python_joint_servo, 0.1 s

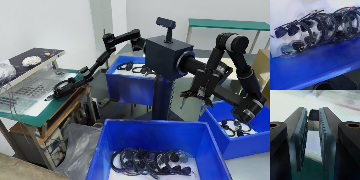R joints -14 77 -43 11 50 87, 838 -365 20, 87 -33 -36, -35 -94 1, 10. L joints -54 -4 -112 77 -125 119, 296 488 241, 29 0 -96, 60 -78 18, 84. Camera 852 823 775, -47 -68 -56, -83 56 0
right.servo_j([-0.243, 1.352, -0.755, 0.186, 0.879, 1.526])
right.gripper.move(0.010)
left.servo_j([-0.944, -0.066, -1.956, 1.343, -2.182, 2.075])
left.gripper.move(0.084)

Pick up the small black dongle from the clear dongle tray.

right.servo_j([-0.210, 1.312, -0.822, 0.224, 0.911, 1.497])
right.gripper.move(0.000)
left.servo_j([-0.897, 0.000, -1.934, 1.387, -2.104, 1.998])
left.gripper.move(0.081)
